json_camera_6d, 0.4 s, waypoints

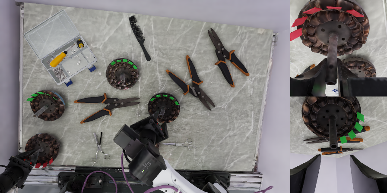R 52 88 669, 16 -33 93, -54 -82 -20, 50. L -434 229 695, -8 -8 99, -86 -50 -11, 15. Camera 804, 8 11 -99
{"right": {"position": [0.052, 0.088, 0.669], "rotation": [-0.827, 0.470, 0.309, -0.540, -0.817, -0.202], "gripper": 0.050}, "left": {"position": [-0.434, 0.229, 0.695], "rotation": [-0.509, 0.860, 0.034, -0.857, -0.503, -0.107], "gripper": 0.015}}

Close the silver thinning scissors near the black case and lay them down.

{"right": {"position": [0.052, 0.088, 0.669], "rotation": [-0.827, 0.470, 0.309, -0.540, -0.817, -0.202], "gripper": 0.051}, "left": {"position": [-0.437, 0.225, 0.698], "rotation": [-0.486, 0.873, 0.053, -0.872, -0.479, -0.102], "gripper": 0.048}}
